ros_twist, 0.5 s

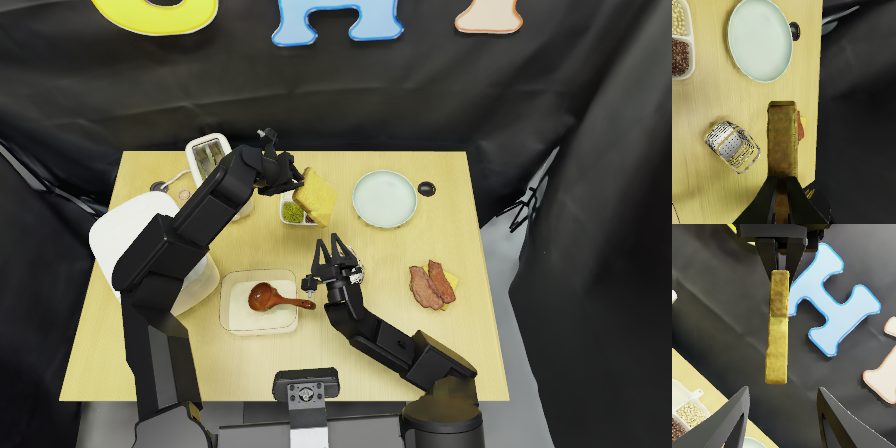R 415 -39 302, 95 20 24, -2 -71 70, 43. L 543 12 354, 14 -68 -72, -4 -73 69, 6. Camera 63 -35 1149, 42 -3 -91, -6 -100 0

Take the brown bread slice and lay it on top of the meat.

right_twist: {linear: {x: -0.001, y: 0.001, z: 0.000}, angular: {x: 0.00, y: 0.00, z: 0.00}}
right_gripper: {position: 0.045}
left_twist: {linear: {x: 0.000, y: -0.001, z: 0.000}, angular: {x: -0.01, y: -0.01, z: 0.01}}
left_gripper: {position: 0.006}
